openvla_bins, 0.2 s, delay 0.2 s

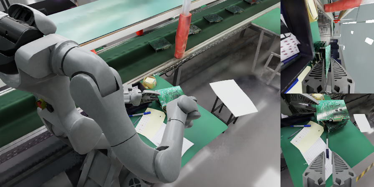R 200 188 1141, 1 39 92, 99 -14 4, 30. L 105 16 1280, 95 -3 30, 19 -71 -67, 25. Camera 1046, 0 -69 -73

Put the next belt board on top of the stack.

128 128 128 128 128 128 63 124 126 125 128 128 128 58
